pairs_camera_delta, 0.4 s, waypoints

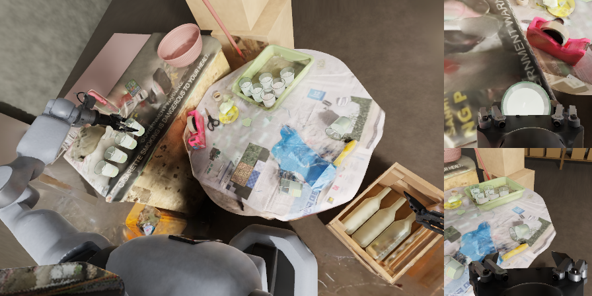R 453 87 427, 8 -47 88, 92 -31 -25, 90. L -444 -110 992, 61 13 78, 56 63 -54, 69. Camera 868, -37 -39 -84

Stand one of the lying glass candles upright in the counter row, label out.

L: position x=+1 y=+0 z=+1 rotation rx=+0.2 ry=+0.0 rz=+0.2 grip=+20
